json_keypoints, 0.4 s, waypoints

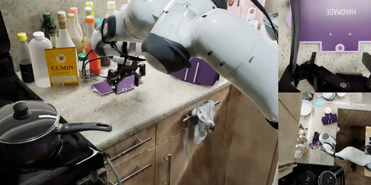R 735 -70 16, 16 -1 -99, -12 -99 -1, 88. Camera -243 638 764, 66 -52 -54, -62 -78 0
{"arm": {"points": [716.7, -68.3, 134.5, 741.8, -16.0, 16.3, 729.1, -123.6, 15.6]}}

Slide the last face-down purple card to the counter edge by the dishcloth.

{"arm": {"points": [724.3, -71.3, 124.3, 749.9, -19.7, 5.9, 738.3, -127.3, 6.0]}}
